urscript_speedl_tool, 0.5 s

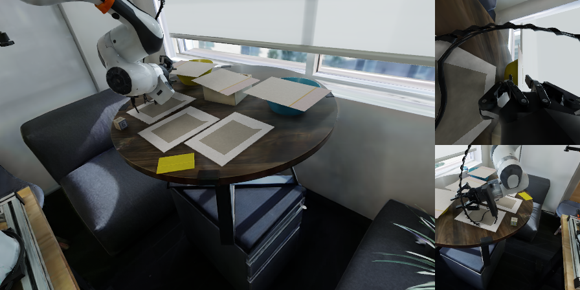R -209 307 888, 19 32 93, 19 -94 29, 42. Camera 382, -7 60 80, 99 11 0

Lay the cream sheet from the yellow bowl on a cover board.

speedl(in_tool([-0.017, 0.014, 0.040, 0.00, 0.00, 0.00]), a=5)
rq_move(134)
